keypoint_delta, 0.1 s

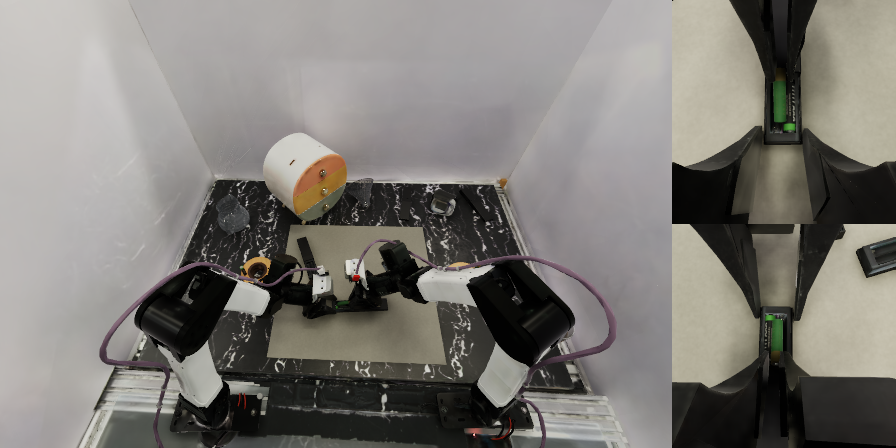R 20 773 343, -87 49 -3, -3 0 100, 9. L -31 795 339, 91 41 3, 3 1 -100, 33. Camera 817, -2 78 62, 100 3 0

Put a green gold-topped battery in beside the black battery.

R497502501502503513503503495 L500500500500500515501500484
